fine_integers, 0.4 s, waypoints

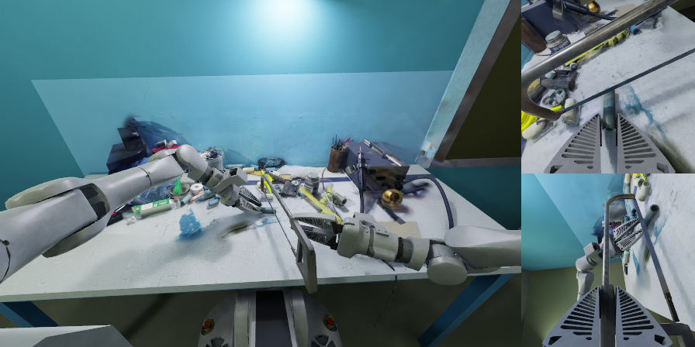R 184 -76 148, 37 93 1, -9 5 -99, 26. L 381 35 28, 15 -66 -73, -96 7 -26, 26. Base. Camera -233 27 577, 84 -1 -54, -2 -100 -1
18428,-7578,14757,-15145,3734,-2110,2581,38148,3497,2753,17100,-20245,9199,2648,0,0,0

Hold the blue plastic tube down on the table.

18308,-7525,14758,-15167,3681,-2087,0,38127,3483,2457,17112,-20324,9157,0,-17,-19,1
